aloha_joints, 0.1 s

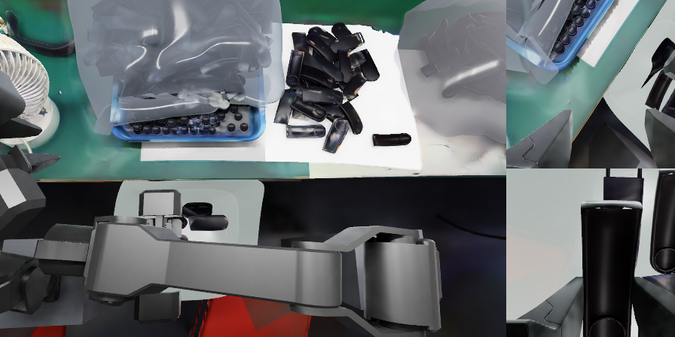R joints 84 126 98 -64 0 -6, 42 100 23, 0 -3 -100, 100 1 0, 21. L joints -13 57 70 -83 18 39, 165 219 227, 25 -37 -90, -82 -57 1, 37. Camera 49 15 594, 23 -11 -97, -3 -99 10
[-0.223, 1.001, 1.226, -1.451, 0.314, 0.684, 0.43, 1.474, 2.199, 1.709, -1.112, 0.006, -0.111, 0.24]

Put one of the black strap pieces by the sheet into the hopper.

[-0.223, 1.001, 1.226, -1.451, 0.314, 0.684, 0.44, 1.512, 2.292, 1.737, -1.045, 0.004, -0.066, 0.09]
